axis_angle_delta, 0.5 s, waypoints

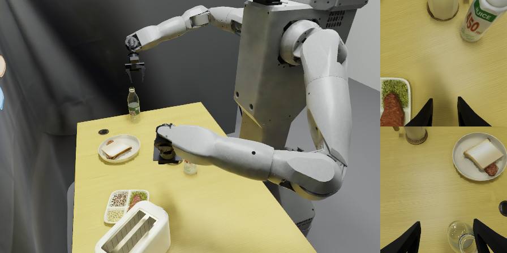R 532 -465 280, 6 63 -78, 100 -10 -1, 57. L 521 137 203, -16 -44 -88, -94 34 0, 26. Camera 691 841 854, -28 -78 -56, -94 34 0

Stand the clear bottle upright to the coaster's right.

right position: 2.3 -7.9 -0.9; rotation: 0.18 -0.09 -0.98 4.3; gripper: 5.8
left position: -0.2 -0.1 -0.2; rotation: 0.56 -0.28 0.78 0.9; gripper: 2.7
